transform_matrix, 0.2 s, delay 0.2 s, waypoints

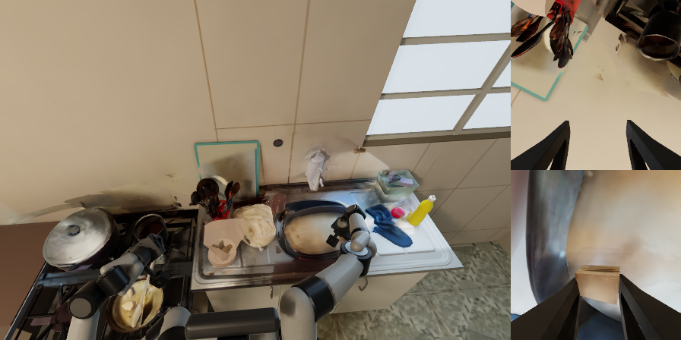R 437 -499 152, -4 -26 -96, 79 59 -19, 30. L 284 262 508, 78 -2 -63, -31 86 -41, 47. Camera -129 -46 1221, 70 -4 -71, -8 -100 -2
right matrix: -0.615 0.787 -0.038 0.437 0.767 0.587 -0.261 -0.499 -0.183 -0.190 -0.965 0.152; gripper: 0.030
left matrix: -0.550 -0.307 0.777 0.284 -0.512 0.859 -0.023 0.262 -0.660 -0.410 -0.629 0.508; gripper: 0.047

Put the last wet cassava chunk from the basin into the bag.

right matrix: -0.683 0.730 -0.005 0.435 0.710 0.662 -0.239 -0.466 -0.171 -0.167 -0.971 0.200; gripper: 0.000
left matrix: -0.551 -0.306 0.777 0.284 -0.511 0.860 -0.023 0.261 -0.660 -0.409 -0.630 0.508
